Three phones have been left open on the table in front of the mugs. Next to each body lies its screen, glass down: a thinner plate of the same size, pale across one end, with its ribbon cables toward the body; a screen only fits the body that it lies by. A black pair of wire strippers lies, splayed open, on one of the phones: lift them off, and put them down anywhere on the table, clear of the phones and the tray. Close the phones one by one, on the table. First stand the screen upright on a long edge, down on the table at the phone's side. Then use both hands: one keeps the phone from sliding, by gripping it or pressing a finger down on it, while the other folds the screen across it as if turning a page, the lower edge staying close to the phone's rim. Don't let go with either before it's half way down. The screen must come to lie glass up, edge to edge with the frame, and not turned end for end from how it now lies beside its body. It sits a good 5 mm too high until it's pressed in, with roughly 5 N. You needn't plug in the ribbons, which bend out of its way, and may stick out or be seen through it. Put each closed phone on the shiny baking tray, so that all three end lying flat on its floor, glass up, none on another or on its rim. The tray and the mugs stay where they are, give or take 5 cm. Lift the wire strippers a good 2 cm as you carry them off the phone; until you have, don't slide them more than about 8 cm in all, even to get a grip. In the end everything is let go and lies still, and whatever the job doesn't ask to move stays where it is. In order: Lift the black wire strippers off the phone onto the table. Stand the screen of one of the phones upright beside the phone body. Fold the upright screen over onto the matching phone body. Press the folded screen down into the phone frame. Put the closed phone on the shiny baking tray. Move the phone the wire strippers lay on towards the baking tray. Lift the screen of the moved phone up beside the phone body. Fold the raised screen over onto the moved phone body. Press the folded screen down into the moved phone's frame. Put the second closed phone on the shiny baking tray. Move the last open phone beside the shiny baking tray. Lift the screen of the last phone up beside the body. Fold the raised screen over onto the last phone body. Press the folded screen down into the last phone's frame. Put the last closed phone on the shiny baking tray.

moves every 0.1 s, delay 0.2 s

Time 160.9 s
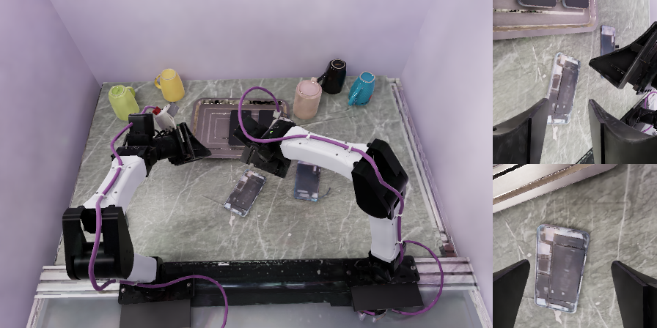C560 R511720377504588548593514467084 L467702377566552554569429484041

R527478534513489505500 L500495501
R515479528512491505500 L501495501
R516480527512492505500 L501495501
R518481527512492504500 L500495501
R526484528512493503500 L500495500
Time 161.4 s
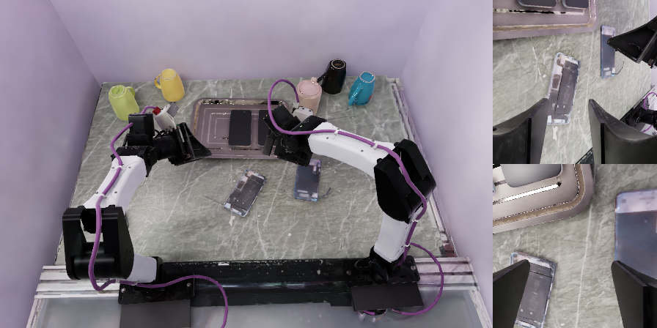C560 R525720386500585552596515476084 L467702377566552554569429484041

R522482528511495503500 L500496500
R522484527511496503500 L500497500
R521488525510496502500 L500499499
R528493525509497501500 L500501498499501500500
R520489523509498502500 L500501498
